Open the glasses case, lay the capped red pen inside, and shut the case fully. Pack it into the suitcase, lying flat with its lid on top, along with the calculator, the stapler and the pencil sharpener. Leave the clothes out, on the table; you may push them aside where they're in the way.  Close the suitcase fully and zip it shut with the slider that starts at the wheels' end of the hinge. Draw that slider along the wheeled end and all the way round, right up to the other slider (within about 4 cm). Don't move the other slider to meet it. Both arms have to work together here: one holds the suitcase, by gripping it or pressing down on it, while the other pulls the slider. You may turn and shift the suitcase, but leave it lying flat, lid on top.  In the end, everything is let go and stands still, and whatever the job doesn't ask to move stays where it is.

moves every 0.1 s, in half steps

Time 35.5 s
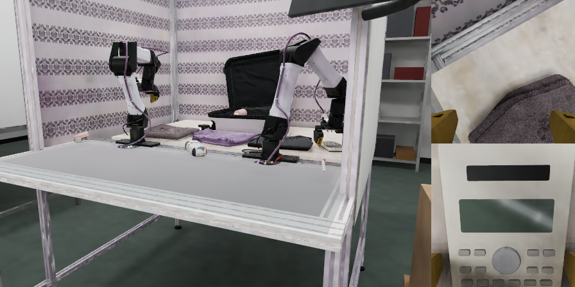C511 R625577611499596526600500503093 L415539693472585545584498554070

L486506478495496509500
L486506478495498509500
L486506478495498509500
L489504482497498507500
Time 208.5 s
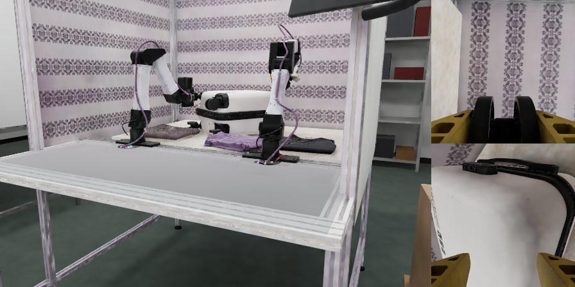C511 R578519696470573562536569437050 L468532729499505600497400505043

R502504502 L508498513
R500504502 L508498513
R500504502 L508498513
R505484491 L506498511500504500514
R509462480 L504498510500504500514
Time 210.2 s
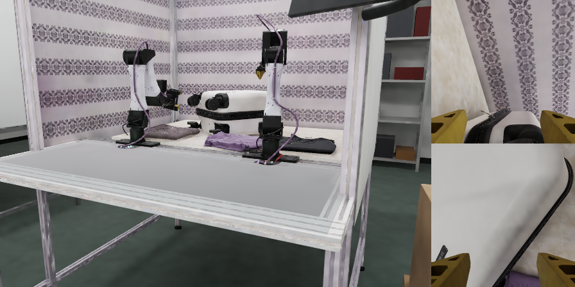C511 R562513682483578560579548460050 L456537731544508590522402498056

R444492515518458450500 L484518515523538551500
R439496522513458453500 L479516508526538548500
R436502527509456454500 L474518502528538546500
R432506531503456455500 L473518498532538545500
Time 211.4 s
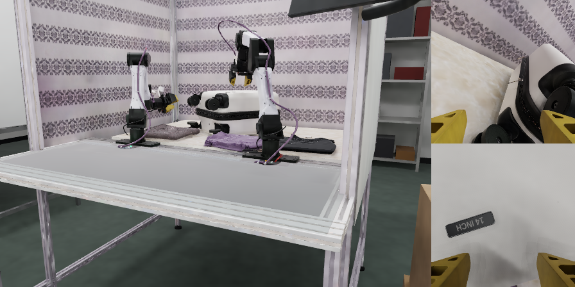C511 R533517686491586549599503514050 L451542733582504558547439437056

R495520509496494490500 L486536514534530535500
R496518511497494492500 L488546514530528532500
R494516511497494494500 L488550514527526530500
R492516511497496494500 L486552514526526524500
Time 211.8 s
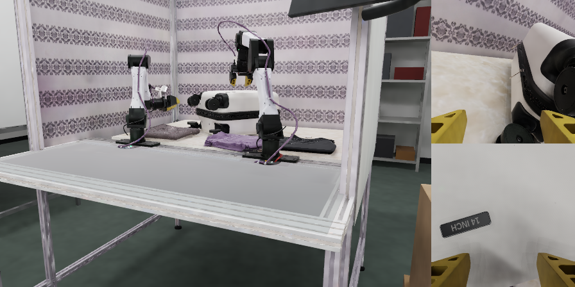C511 R533518687492587549599500515050 L453543736589504545543462418056

R493514507 L484552515528526520500
R492508501 L488552514529526516500
R494500499 L490550514531524513500
R496498499 L498542514535524513500
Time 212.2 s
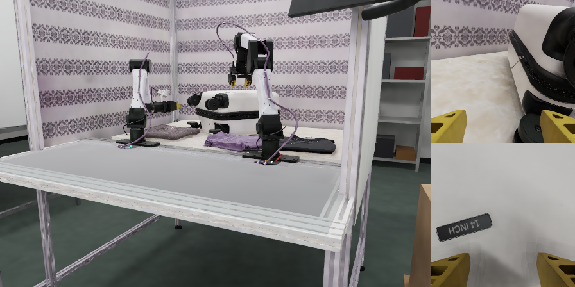C511 R533520688493588547599499516050 L455549739595504532532481407056

L507534517538526512500
L526530524540526512500
L545532527540528510500
L563538526532524507500
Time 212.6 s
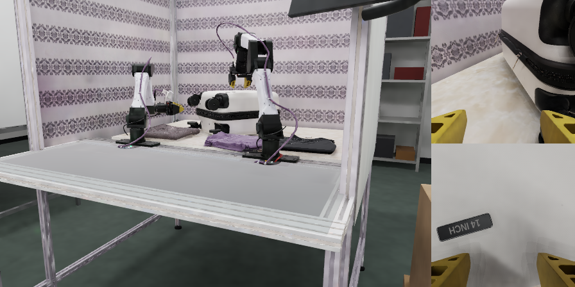C511 R533520687493588547599499516050 L461550743598502519519508402056

L565540526523520506500
L557536527519514505500
L530528523511508504500
L520530525505504503500
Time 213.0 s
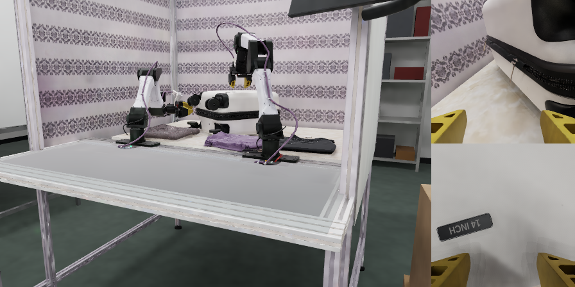C511 R532520687493588547599499516050 L473551745600501508508525404056

L514536524499502504500
L518538525497502505500
L518538521495502505500
L511538520491502506500
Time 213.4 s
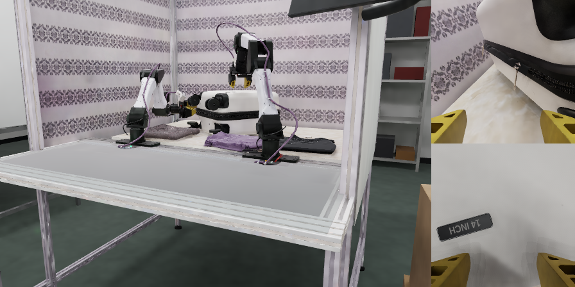C511 R532520687493588547599499516050 L479552747600501504503534406056

L504540522487498504500
L499542520485498505500
L499542518485498505500
L501538520487498506500
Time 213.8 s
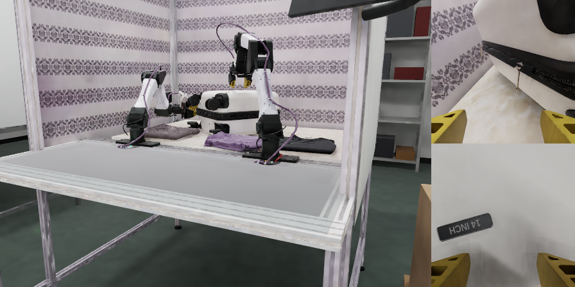C511 R532520687493588547599499516050 L481553748600501502501537407056

L501536520487498506500
L495536517483496505500
R500496502 L488540514481496505500
R500496502 L484542515479494506500
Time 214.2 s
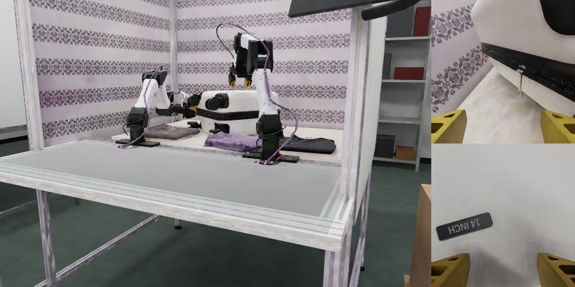C511 R532520687493588547599499516050 L483552749600501500500540408056

R500494502 L484538515479494506500
R500496502 L484536515479494506500
R500496502 L484536515479494506500
R500496502 L484534513478494504500
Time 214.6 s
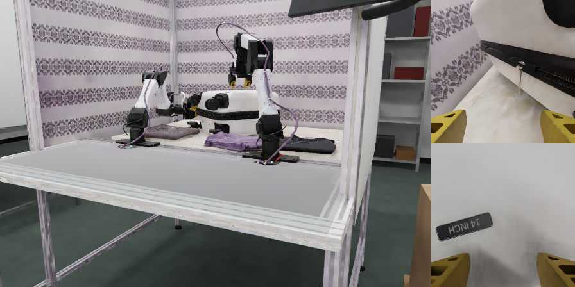C511 R532520687493588547599499516050 L483553749600501500500540408056

R500496502 L487530510478496504500
R500496502 L491522508482496503500
R500496502 L491512508486496502500
R500496502 L491506506490496502500
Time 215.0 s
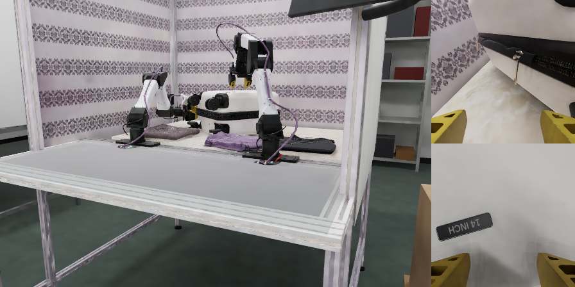C511 R532520687493588547599499516050 L483557749600503500500534406056

R500496500 L493502505492496501500
R500496502 L497500505
R500496502
R500496500 L500496500
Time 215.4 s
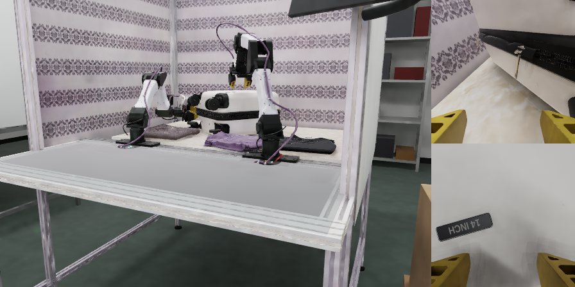C511 R532520687493588547599499516050 L482558750600503501500530405056

R500496500 L500494500
L500494500
R500496500 L500494500
L500494500
L500496500
L500496500
L502494500
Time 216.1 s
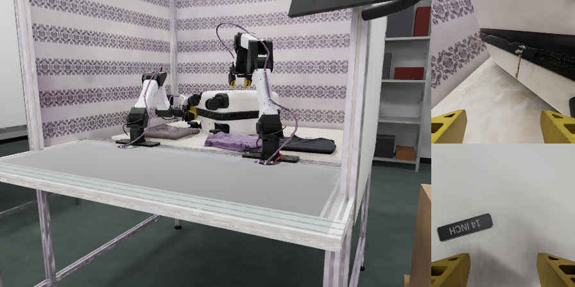C511 R532520688493588547599499516050 L482558750600503502501530405056

R498506500 L515494493504506499463
R496512503500498502500 L531494489508512499463
R496520503 L544494485510518500481
R496528499 L552496483512522500500
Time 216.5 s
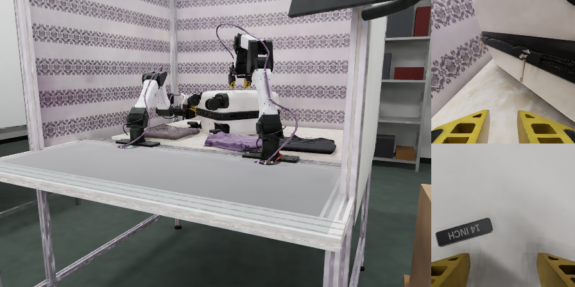C511 R532521689493587548599499516050 L483556751600503501500534406019

R495528497 L561504474508526501500
R494522499500496502500 L558514468506526499500
R494514499 L541522469500522500500
R493514497 L534530472498520500500
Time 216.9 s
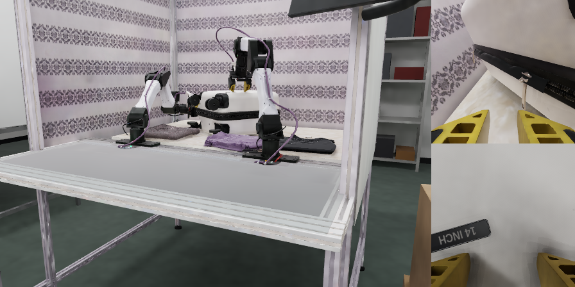C511 R532525689493587548599498516050 L491554750600503494493540408019

R493514497 L530530475498518500500
R495516495 L533526476498518500500
R495518495 L530524475498518500500
R494518491 L528524475496518501500
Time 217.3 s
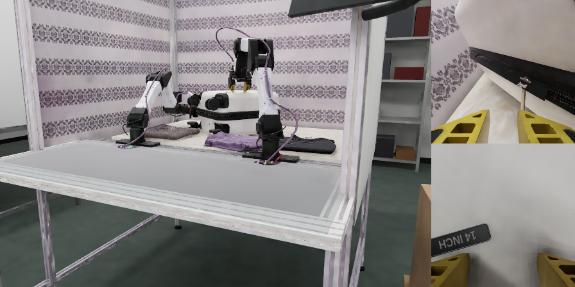C511 R532525690493586550599498516050 L493554749600503491491541409019

R494518491 L526526475496516501500
R496518488494496501500 L528528475496516501500
R496518488494496501500 L530528475496516501500
R496516488494496501500 L526528475496516501500
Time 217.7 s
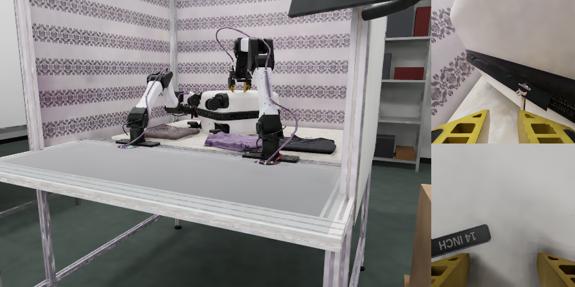C511 R532525690493586551599499516050 L495554749599503489489542410019

R494518489494496501500 L519526479496514501500
R494516489494496501500 L513526480494512501500
R496516488492496501500 L511526480494512501500
R496516490492498501500 L511526480494512501500
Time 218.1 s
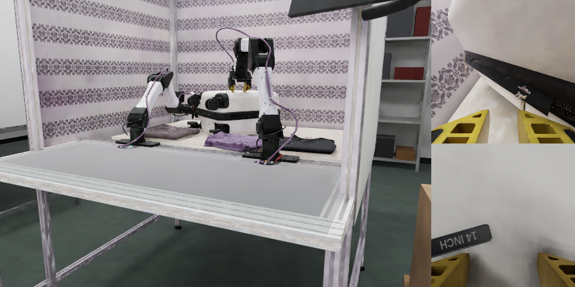C511 R532525690492585551599499517050 L497554748599503488488542410019

R496516490492498501500 L511526480494512501500
R498516490492498499500 L511522482496510501500
R498516490492498499500 L508514487498508500500
R498516490492498499500 L505504493
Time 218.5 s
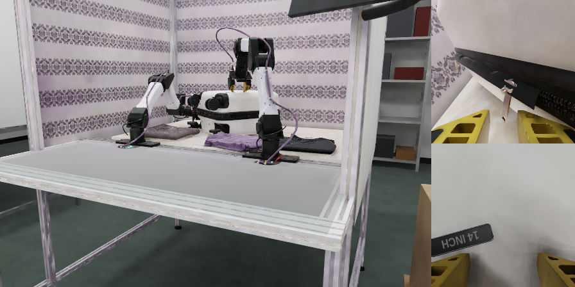C511 R532525690492585551598499517050 L497557747599504485485540410019

R499514492494500499500 L503498493
R499512494 L503500493
R499512494 L503500495
R499512494 L501500496
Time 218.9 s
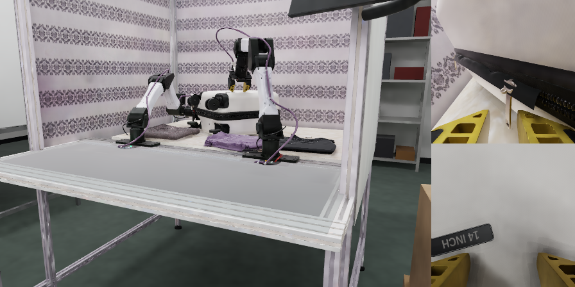C511 R532525690492585551598499518050 L497557747599503484484540410019

R499512494 L503500495
R499512494 L503500495
R499512494 L501500496
R499512494 L501500496
R499512496 L501500496
R499512496 L501500496
R499510496 L501500496
R499510496 L501500496
R499510496 L501500496
R499510496 L501500496
R499510496 L505502493
R499510496 L511506492
R501510496 L513508490
R499510496 L513508490
R499510496 L511508490
R499510496 L511508490
R501510496 L511508490
R499510496 L511508490
R499510496 L511508490
R499510496 L511506490
R499510496 L511506492
R499510496 L511508492
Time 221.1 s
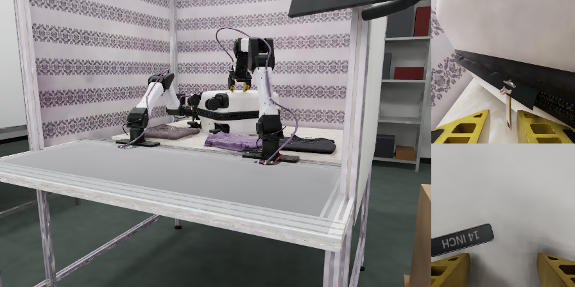C511 R532525690492585551598499518050 L498557747599503484484542411018

R499510496 L509508492
R499510496 L509508492
R499510496 L509508492
R501510496 L509508492
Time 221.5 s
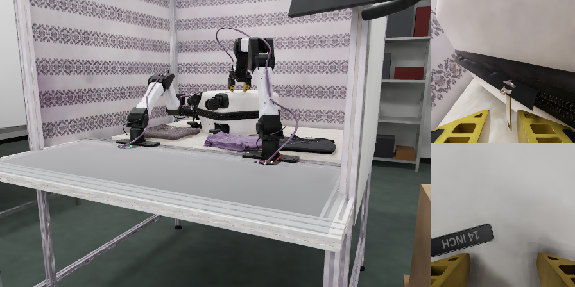C511 R532525690492585551598499518050 L498557747599503484485542411018

R499510496 L509508492494502501482
R499510496 L509508492494502501482
R499510496 L504504499496498501495
R499510496 L502504500
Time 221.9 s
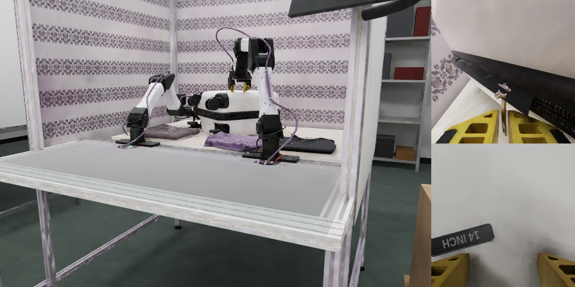C511 R532525690492586551598499518050 L499557745599503483483541410005

R499510496 L502504500
R499510496 L502504500
R501516496 L502504500
R501522494 L502504500
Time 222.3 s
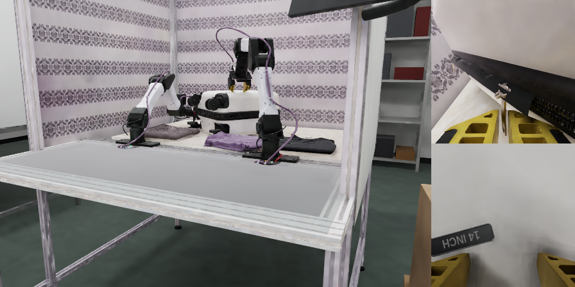C511 R532525690492586551598499518050 L499557746599503484484541410005

R501524494 L502504500
R501524494 L502504500
R501524494494500499500 L502504500
R501524494494500499500 L502504500
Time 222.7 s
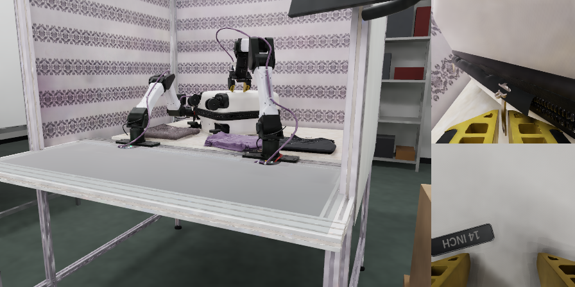C511 R532525690491585552598499518050 L499557746599503484484541410005

R501524494494500499500 L502504500
R501524494492500499500 L502504500
R501524494492500499500 L502504500
R501524494492500499500 L502504500
R501524494492500499500 L502504500
R501524494492500499500 L502504500
R501524494492500499500
R501524494492500499500 L502504500
R501522494492500499500 L502504500
R501524494492500499500
R501524494492500499500 L493504497500500502497
R501524494492500499500 L487504494502500502497
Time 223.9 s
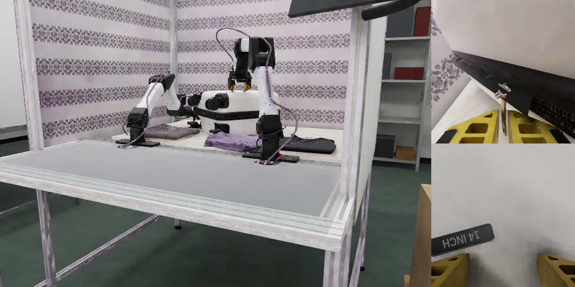C511 R532525690491585553598499518050 L499557746599503484484542411005

R501524494492500499500 L478504487506500501497
R501524494492500499500 L467504483506500499497
R501524494492500499500 L451504476506500499497
R501524494492500499500 L440502469510500498497
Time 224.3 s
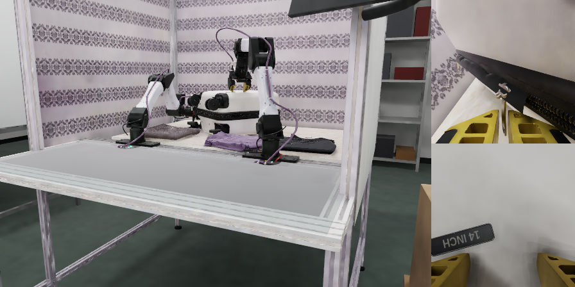C511 R531524690491585553598499518050 L497557745599504489488546412005

R501524494492500499500 L429500461508498501497
R503524493492500499500 L420500456506498501497
R505524493492502499500 L415500451493500505497
R505524495492502499500 L412502444481502507497
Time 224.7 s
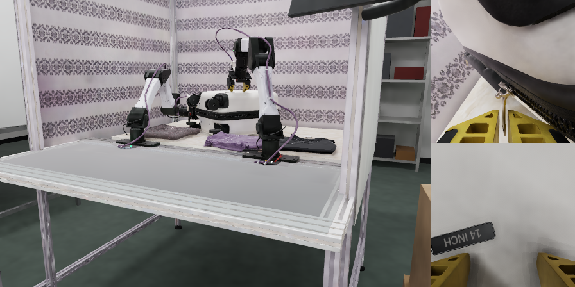C511 R531524690490585553598499519050 L490557743600507500496554416004

R507524495492502499500 L413504437465500510497
R507524495492504499500 L415506429453498512497
R507524495492504499500 L429506427467496508498
R507524495492504499500 L441504425483492507498
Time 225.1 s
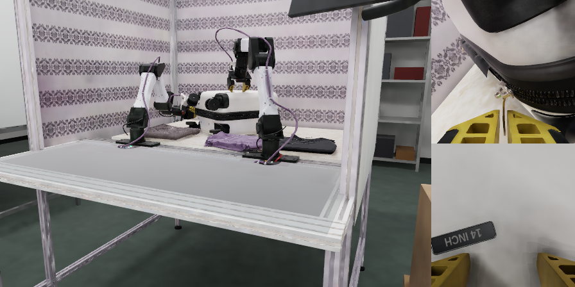C511 R530525689490585552598499519050 L480557737599513506500545411003

R508524497492504499500 L455500424496484503498
R508524497492504499500 L470500428506478501498
R508524497492504499500 L487498435504474499498
R510524496492504499500 L499498445495468497498
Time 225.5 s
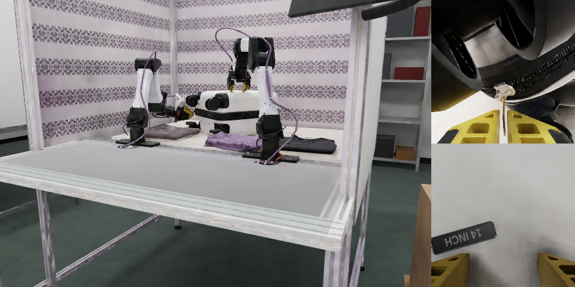C511 R530525689490585552598499520050 L475557728597514518510547413003

R510524496492504499500 L507500458481464495498
R510524496492504499500 L508500474473460494498
R510524496492504499500 L503500491466456493498
R510524496492504499500 L495500507462452492498
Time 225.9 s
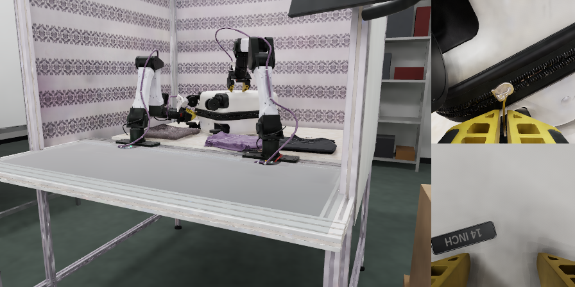C511 R530525689490585552598499520050 L479558715596512526520537409003

R510524496492504499500 L494500511458454491498
R510524496492504499500 L495500509453456487498
R510524496492504499500 L500500500453462487498
R510524496492504499500 L505500493451466486498
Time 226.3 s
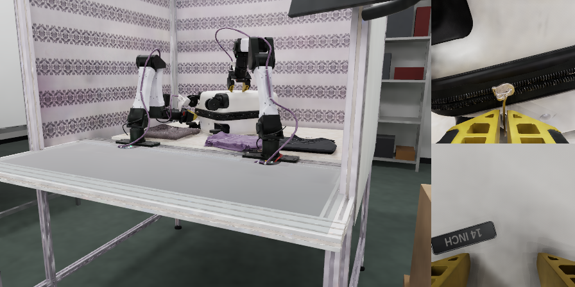C511 R530525689490585552598499519050 L481558710593512536534517407003

R508524497492504499500 L508500485458472491498
R510524496492504499500 L511498480465476494498
R510524496492504499500 L512498476474480504498
R508524497492504499500 L512498474480484513498
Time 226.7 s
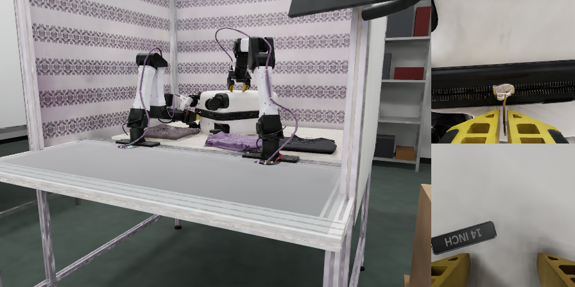C511 R530525689490585552598499519050 L484558703591515540540503408003

R508524497492504499500 L512500472483486519498
R510524496492504499500 L511502470485488521498
R508524497492504499500 L513502469489490518498
R508524497492504499500 L513502467492492513498
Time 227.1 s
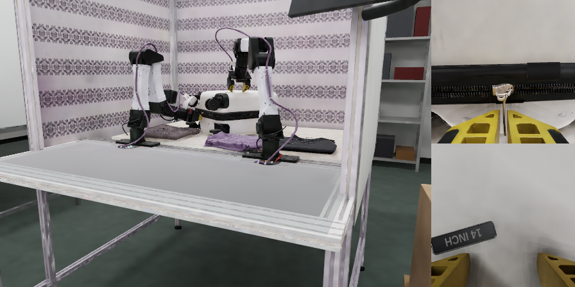C511 R530525689490585552598499519050 L488558694588525540541500409003

R508524497492504499500 L515502469495492509498
R510524496492504499500 L515502467497492507498
R508522497492504499500 L515502469497490505498
R510524496492504499500 L513502469497490505498
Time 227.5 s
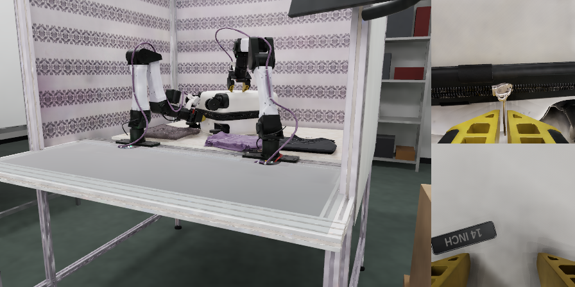C511 R530525689490585552598499519050 L492558684588527538540501408003

R508524497492504499500 L512502472494488503498
R510522496492504499500 L510502474492486503498
R508524497492504499500 L510502474484482499498
R508524497492504499500 L508502476475478494498
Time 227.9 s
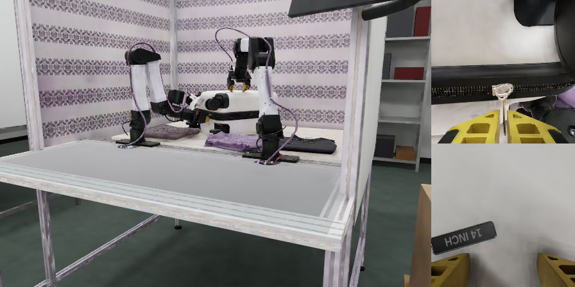C511 R530525689490585552598499519050 L497558674589527537539497408003

R510524496492504499500 L507502479468470491498
R508524497492504499500 L505502483464466490498
R508524497492504499500 L504502487470456489498
R510524496492504499500 L501502494476446490498
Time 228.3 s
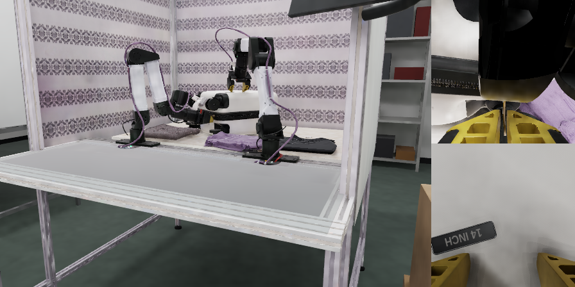C511 R530525689490585552598499519050 L502558666588527539544483412003

R510522496492504499500 L497504505486440490498
R508524497492504499500 L495504509494438491498
R508524497492504499500 L494504511502440489498
R510524496492504499500 L494502513505442491498
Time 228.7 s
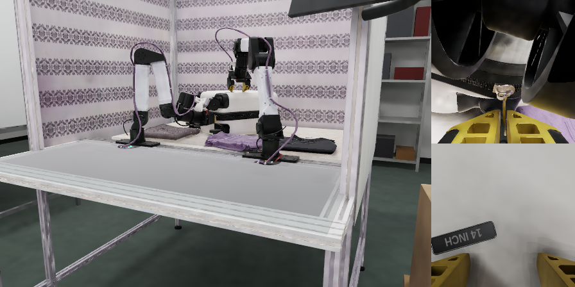C511 R530525689490585552598499519050 L505557663575522562566477429003

R510524496492504499500 L497502509507444493498
R508524497492504499500 L497502509507446495498
R510524496492504499500 L501502508507444495498
R510524496492504499500 L503502506506446497498
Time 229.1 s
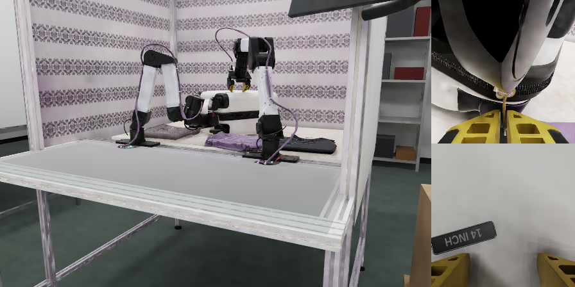C511 R530525689490585552598499519050 L507557662560516578579475444003

R508524497492504499500 L514498502503448495498
R508524497492504499500 L520498499499450496498
R510524496492504499500 L524500500496454488498
R510522496492504499500 L525498504493456483498
